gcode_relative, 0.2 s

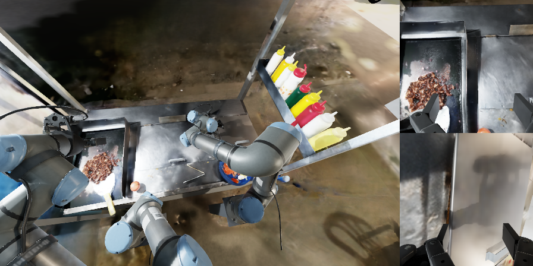R 540 -303 76, 0 -71 -71, 16 -70 70, 66. L 374 365 420, 49 1 -87, -1 -100 -1, 88. Camera 67 3 982, 46 -15 -88, -17 -98 8

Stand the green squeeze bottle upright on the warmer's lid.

T1 G91 G1 X15.7 Y-13.7 Z31.3 A4.3 B0.3 C-2.9 S66.4
